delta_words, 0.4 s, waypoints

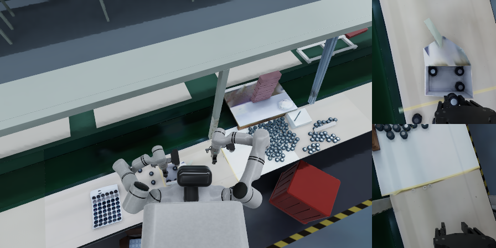R 144 1272 488, -1 100 0, 10 0 -100, 42. L -161 1319 417, 1 100 0, 16 0 -99, 29. Camera 1409, -2 86 51, 100 2 0

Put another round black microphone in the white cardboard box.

R right 0 tipaway 0 open 1 L right 21 up 4 away 11 tipaway 0 close 5
